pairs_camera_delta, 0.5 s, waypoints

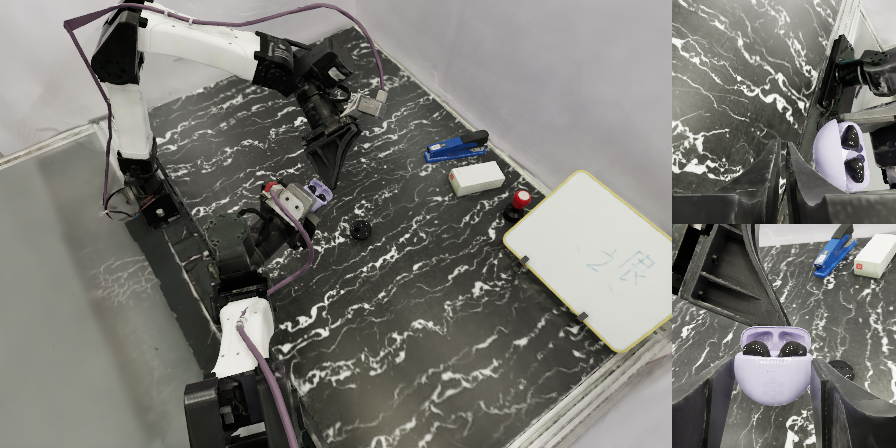R -42 -44 761, 64 -66 39, 75 66 -11, 50. L -4 -79 806, 44 89 -6, -33 11 -94, 3. Camera 831, 0 -54 -84

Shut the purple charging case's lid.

R: position x=+0 y=+0 z=+0 grip=-43 | L: position x=+0 y=-2 z=-5 rotation rx=-1.6 ry=+2.0 rz=+0.2 grip=-1
